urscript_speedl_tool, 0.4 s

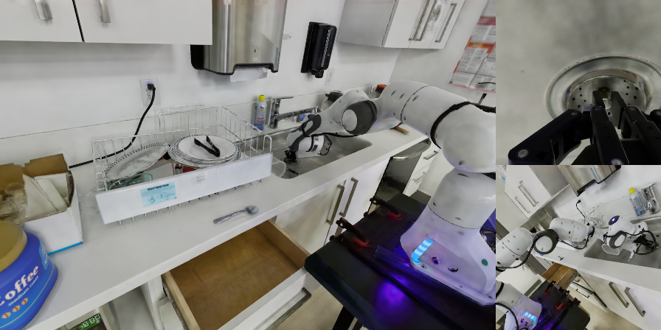R 306 676 1243, -12 92 38, -95 0 -30, 15. Camera 675, 4 50 86, 100 -7 0

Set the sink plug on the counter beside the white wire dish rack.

speedl(in_tool([-0.022, 0.008, -0.227, 0.00, 0.04, 0.01]), a=5)
rq_move(255)
